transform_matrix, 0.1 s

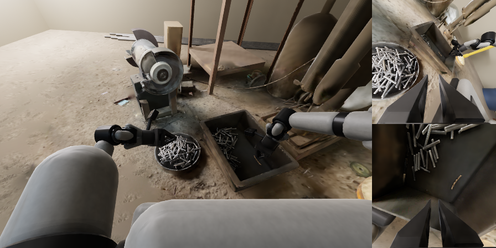R 450 -282 129, -6 12 -99, 65 -75 -13, 15. L 466 117 247, 32 -83 -45, -48 -56 68, 23. Base. Camera 65 59 748, 69 0 -72, 0 -100 0
right matrix: 0.757 0.650 -0.057 0.450 0.652 -0.749 0.120 -0.282 0.035 -0.128 -0.991 0.129; gripper: 0.015
left matrix: 0.814 -0.482 0.323 0.466 0.000 -0.557 -0.831 0.117 0.580 0.677 -0.453 0.247; gripper: 0.023
base: 0.000 0.000 0.000

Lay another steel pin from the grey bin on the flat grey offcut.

right matrix: 0.666 0.746 -0.016 0.462 0.743 -0.662 0.099 -0.268 0.063 -0.078 -0.995 0.109; gripper: 0.016
left matrix: 0.814 -0.481 0.324 0.466 0.000 -0.558 -0.830 0.117 0.580 0.676 -0.455 0.247; gripper: 0.024
base: 0.000 0.000 0.001
